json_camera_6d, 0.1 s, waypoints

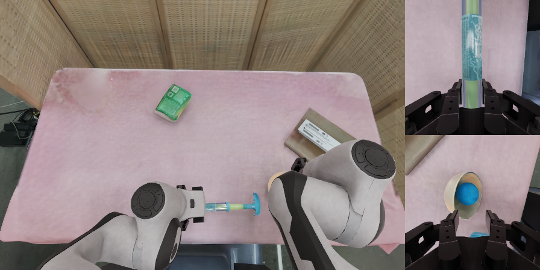R 274 153 673, 0 35 94, 10 93 -35, 40. L -51 240 746, 17 35 92, 4 93 -36, 25. Camera 856, 0 -35 -94
{"right": {"position": [0.274, 0.153, 0.673], "rotation": [0.995, -0.093, 0.037, 0.100, 0.931, -0.351], "gripper": 0.040}, "left": {"position": [-0.051, 0.240, 0.746], "rotation": [0.985, -0.100, -0.141, 0.043, 0.933, -0.358], "gripper": 0.025}}

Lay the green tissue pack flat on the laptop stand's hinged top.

{"right": {"position": [0.276, 0.153, 0.671], "rotation": [0.995, -0.094, 0.039, 0.102, 0.931, -0.351], "gripper": 0.040}, "left": {"position": [-0.046, 0.267, 0.773], "rotation": [0.981, -0.112, -0.159, 0.048, 0.932, -0.359], "gripper": 0.000}}
